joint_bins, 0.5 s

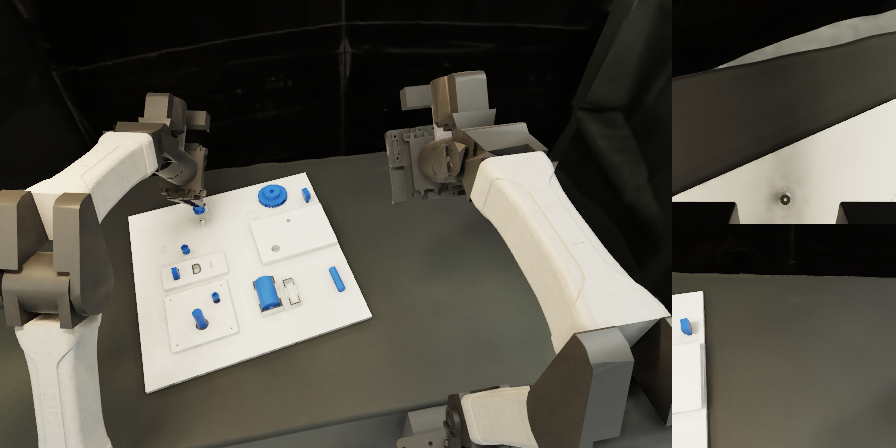R joints 0 73 70 -42 0 0, 331 -252 204, 71 0 -71, 0 -100 0, 74. L joints -13 127 108 -38 0 1, 510 128 62, 52 -13 -85, -24 -97 0, 12. Camera -123 -30 716, 63 -12 -77, -18 -98 0

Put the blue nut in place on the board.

128 128 128 128 128 128 255 127 128 127 129 126 127 0
